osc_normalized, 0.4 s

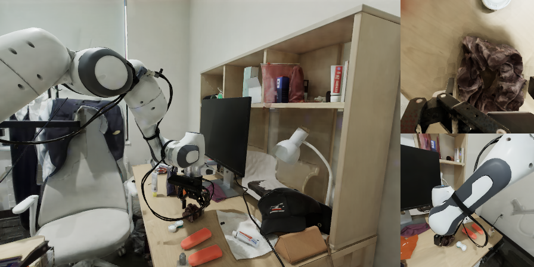R 649 193 15, -1 0 -100, -44 90 0, 88. Camera 234 -486 461, 54 83 -13, 84 -55 2

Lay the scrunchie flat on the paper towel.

[0.004, 0.006, -0.001, -0.003, -0.003, -0.002, 0.22]
